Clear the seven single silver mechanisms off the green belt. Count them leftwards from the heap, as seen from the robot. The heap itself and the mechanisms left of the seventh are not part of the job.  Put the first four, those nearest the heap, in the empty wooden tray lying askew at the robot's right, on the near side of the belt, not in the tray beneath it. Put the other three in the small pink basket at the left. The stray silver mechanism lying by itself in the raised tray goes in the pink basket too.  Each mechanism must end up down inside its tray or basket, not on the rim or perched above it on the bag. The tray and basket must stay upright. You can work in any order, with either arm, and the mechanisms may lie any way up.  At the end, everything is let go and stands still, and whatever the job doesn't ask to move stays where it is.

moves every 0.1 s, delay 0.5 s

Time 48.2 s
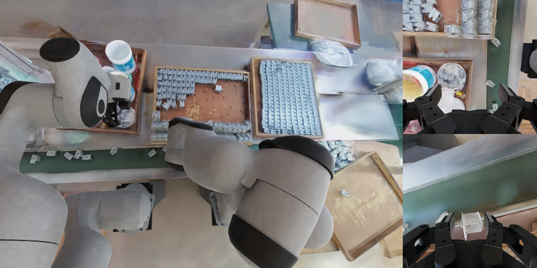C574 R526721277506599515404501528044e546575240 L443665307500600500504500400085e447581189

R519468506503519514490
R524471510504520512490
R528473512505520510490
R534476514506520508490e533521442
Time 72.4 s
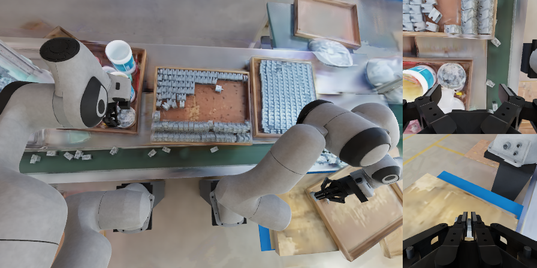C574 R665712226439568459443499582006e605608280 L443665307500600500504500400085e447581189

R549499470492481505494
R549500470492481506494
R549500470492481506494e520536502
R549502471492481506494e520538501
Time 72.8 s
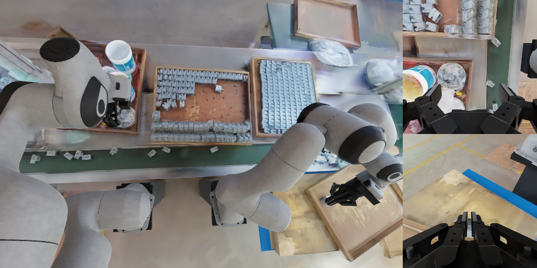C574 R677712219447566446430502571006e609613281 L443665307500600500504500400085e447581189

R550503471491481507494
R550504471490480507494
R550506471490480508494
R546512473490480508494
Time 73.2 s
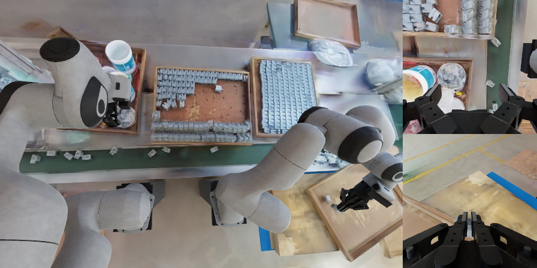C574 R690710212457563435419504558006e613619281 L443665307500600500504500400085e447581189

R542518476490479509494
R533525481492485508494
R525530486493490507494
R517531490494494506494
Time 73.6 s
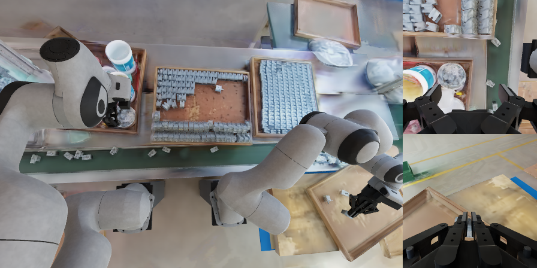C574 R703711206467560427410504544006e617625280 L443665307500600500504500400085e447581189

R513531492495495505494
R510530494496496504494
R509529495496497503494e508532499
R508526496496497502494e507531499
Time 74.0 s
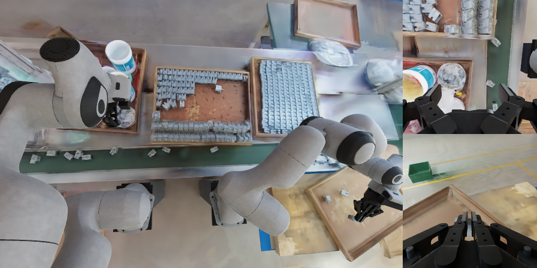C574 R713714200477555420404503529006e621631279 L443665307500600500504500400085e447581189

R507526496497498502494
R507524496497498502494
R506522496497498501494
R506520496
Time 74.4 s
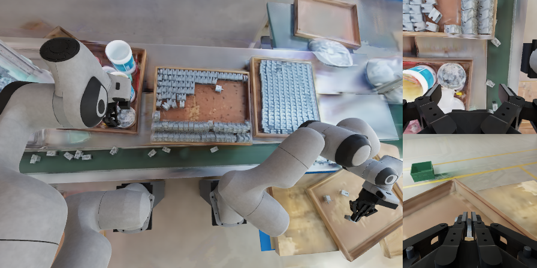C574 R715721199478553418404501527006e623637278 L443665307500600500504500400085e447581189

R506518496
R505516497
R505515497
R505513497498499501514
